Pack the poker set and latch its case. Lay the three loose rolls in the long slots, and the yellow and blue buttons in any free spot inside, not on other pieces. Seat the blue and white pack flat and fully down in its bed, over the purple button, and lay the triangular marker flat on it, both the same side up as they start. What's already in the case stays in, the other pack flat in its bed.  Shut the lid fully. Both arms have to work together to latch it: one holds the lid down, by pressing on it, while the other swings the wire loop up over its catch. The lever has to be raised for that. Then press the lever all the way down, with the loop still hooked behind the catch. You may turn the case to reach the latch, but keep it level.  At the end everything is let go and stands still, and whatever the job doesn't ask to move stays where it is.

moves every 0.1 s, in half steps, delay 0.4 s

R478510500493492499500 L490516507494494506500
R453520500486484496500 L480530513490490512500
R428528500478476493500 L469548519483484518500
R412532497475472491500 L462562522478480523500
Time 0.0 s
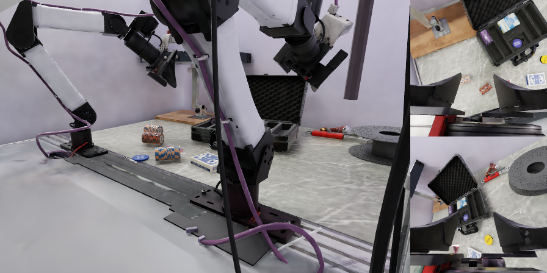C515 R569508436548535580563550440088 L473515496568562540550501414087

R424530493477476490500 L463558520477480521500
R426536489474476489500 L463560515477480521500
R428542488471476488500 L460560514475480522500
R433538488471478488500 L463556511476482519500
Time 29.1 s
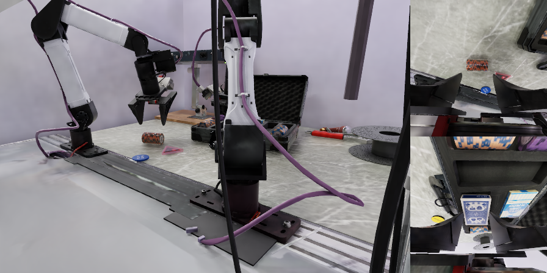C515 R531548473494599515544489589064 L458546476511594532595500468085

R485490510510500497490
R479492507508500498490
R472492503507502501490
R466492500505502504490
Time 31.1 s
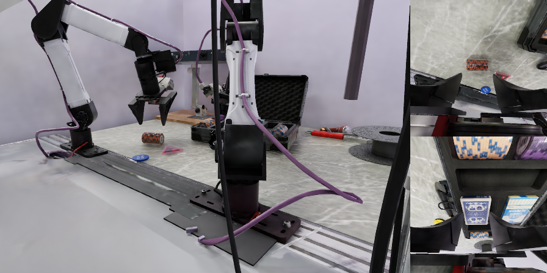C515 R529549474483597514546495589064 L458546476511594532595500468085

R495504496495498512490
R495504496494498510490
R495504496494498510490
R495504496494498510490
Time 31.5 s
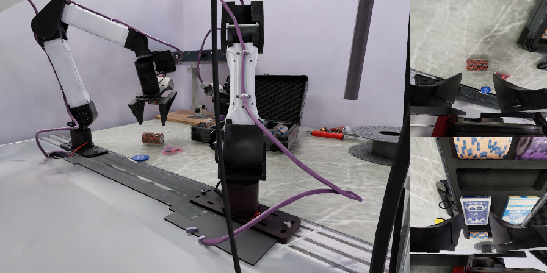C515 R530549474480597512546498589064 L458546476511594532595500468085

R495504496494498510490
R495504496495498507490
R495504496497498506490
R495504496
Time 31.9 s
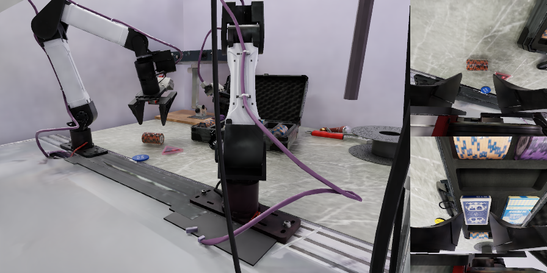C515 R530549474479597512546499589064 L458546476511594532595500468085

R495502496
R494502497
R494502497
R494502497
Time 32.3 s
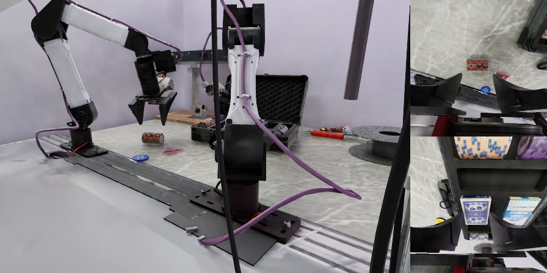C515 R530549474477597510545501589064 L458546476511594532595500468085

R495502498
R496502497
R496502497
R496502497
R497502499
R497502499
hold
R496502497
hold
R499502498500500500514 L499524503
R499502498500500500512 L498546505500498500500
R501502497497500499510 L497568508
R507502496497500495500 L501574511500496500500
R509476495498500492500 L510550511
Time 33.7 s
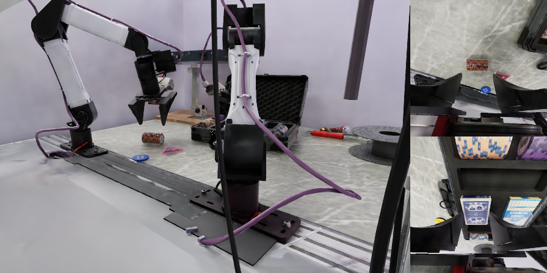C515 R530549474476596511545502589065 L458546476511594532595500468085

R511448499499500494500 L515524510501498493500
R515438472497504490500 L515504508503500492500
R518438443495508487500 L510500506501500493500
R517456425491510487500 L505500504
